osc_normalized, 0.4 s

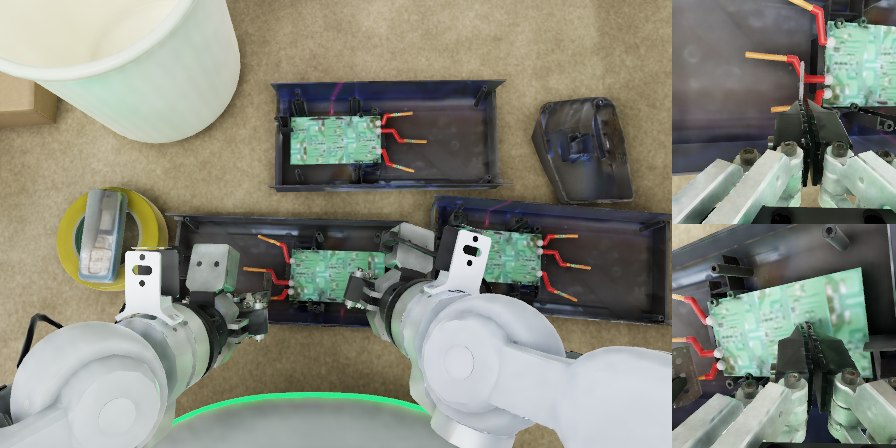R 364 5 29, 28 33 -90, -23 -89 -39, 0. L 340 113 47, 27 -23 -94, -4 -97 23, 0. Camera 301 1 713, 18 4 -98, 0 -100 -4

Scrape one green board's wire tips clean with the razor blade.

[0.000, 0.000, 0.000, 0.000, 0.000, 0.000, 1.00, 0.000, 0.078, 0.070, 0.003, 0.000, 0.001, 1.00]
